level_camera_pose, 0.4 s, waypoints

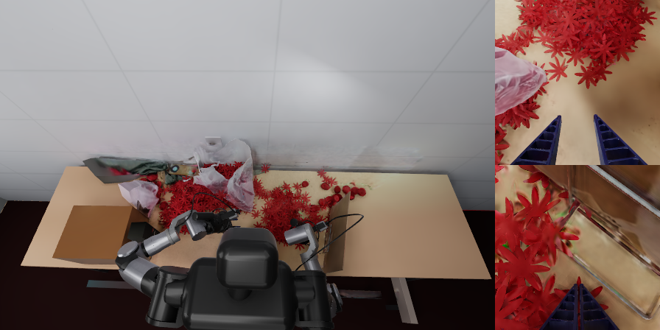R 327 1347 328, 46 86 23, 43 1 -90, 5. L -75 1233 368, 65 72 24, 35 0 -94, 39. Camera 1359, -2 87 50, 100 2 0
R582837332546586523543501410005 L481808342565572524535500406039

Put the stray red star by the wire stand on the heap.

R582837332546586523543501410000 L479808341565572525535500406040
